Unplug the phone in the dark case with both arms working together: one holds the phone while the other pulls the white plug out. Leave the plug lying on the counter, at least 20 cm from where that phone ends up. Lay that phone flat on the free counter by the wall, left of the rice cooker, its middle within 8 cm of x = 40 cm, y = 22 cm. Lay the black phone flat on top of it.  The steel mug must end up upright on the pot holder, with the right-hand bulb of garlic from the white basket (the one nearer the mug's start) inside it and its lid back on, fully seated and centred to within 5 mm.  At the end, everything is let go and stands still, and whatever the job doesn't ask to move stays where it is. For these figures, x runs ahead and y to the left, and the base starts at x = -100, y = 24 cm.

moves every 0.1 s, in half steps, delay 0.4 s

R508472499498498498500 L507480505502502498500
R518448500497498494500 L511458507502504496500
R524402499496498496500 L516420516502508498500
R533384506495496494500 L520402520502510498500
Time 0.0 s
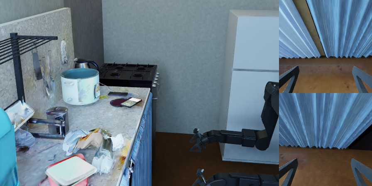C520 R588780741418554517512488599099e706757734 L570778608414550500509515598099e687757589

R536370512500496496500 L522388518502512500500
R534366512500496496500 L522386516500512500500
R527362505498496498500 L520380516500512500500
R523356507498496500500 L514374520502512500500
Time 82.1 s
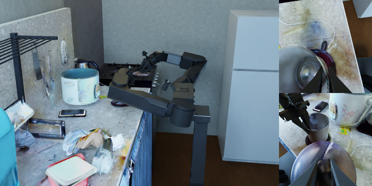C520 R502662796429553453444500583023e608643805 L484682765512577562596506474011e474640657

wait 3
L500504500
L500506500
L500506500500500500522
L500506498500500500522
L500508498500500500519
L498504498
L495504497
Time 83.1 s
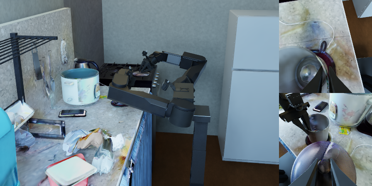C520 R502662796429553453444500583023e608643805 L484683765512577562596506474012e474641657

L496502499
L496500499
L497476494
L499450490
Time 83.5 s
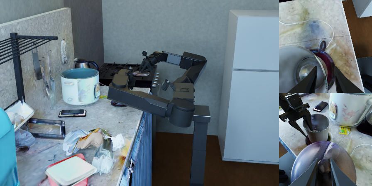C520 R502662796429553453444500583023e608643805 L485683765513577562596506473031e474641657

L497430478502498498500
L485414466504494501500
R493500491 L473434443506488499500
R485502482 L474454431506486499500
R481504470 L479468424506488497500
R487502468502494502490 L493474451504492499500e490498445
R478506459502492502490 L493470451504492501500e492500447
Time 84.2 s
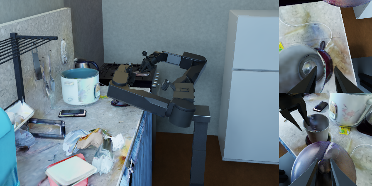C520 R502662796429553453445500583023e608643805 L484674761512577563597504476031e474637652

R467508452500494500490 L492470445506492499500
R461510439500490500490 L479474426506488497500
R472510450502490500490 L478478445504490497500
R472508450502492502490 L488478447504492497500
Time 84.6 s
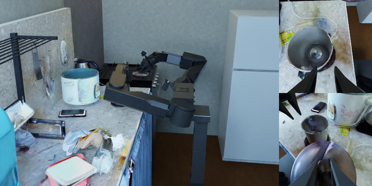C520 R500662795428553455447500585023e608644806 L479669749507575566599503486031e471636638

R466506448502494502490 L490476443504490497500
R462508433500490502490 L483470426506488499500
R472508446500490502490 L482472444506490499500e501510441
R476508445502490500490 L491474455504492499500e503510453
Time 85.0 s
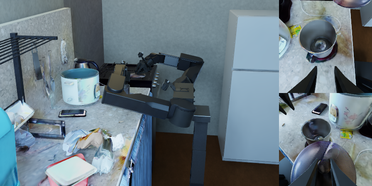C520 R494663789428553456448500586023e603647809 L475665737503573568600502494031e470636625

R471506452 L494478462506494497500
R469504442501490504490 L490488457504494497500
R476506449500492502490 L484486460504492497500
R487502464500494502490 L495490477
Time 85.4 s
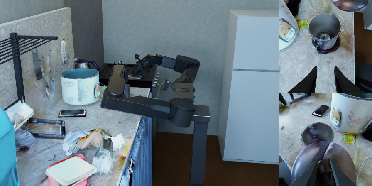C520 R488665782428553455447501585023e598651811 L471662727499571570600500501031e471637615

R487500468501492504490 L502494490
R488500471503494504490 L503494495
R485498468501494504490 L501494496
R489498467501494504490 L501494496
